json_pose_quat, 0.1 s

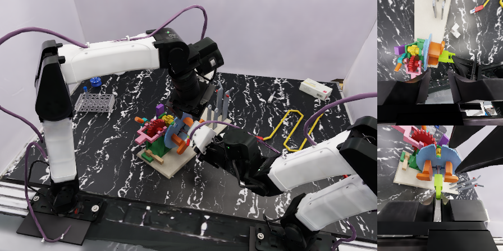R 207 -45 109, 66 71 -26, 69 -42 59, 12. L 226 5 194, 43 -12 -89, -32 -95 -3, 48. Camera -351 -97 716, 71 13 -69, 18 -98 0
{"right": {"position": [0.207, -0.045, 0.109], "rotation": [0.050, -0.588, -0.535, -0.605], "gripper": 0.012}, "left": {"position": [0.226, 0.005, 0.194], "rotation": [0.024, 0.959, -0.162, 0.230], "gripper": 0.048}}

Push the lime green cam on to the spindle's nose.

{"right": {"position": [0.211, -0.045, 0.111], "rotation": [0.059, -0.595, -0.527, -0.604], "gripper": 0.000}, "left": {"gripper": 0.049}}
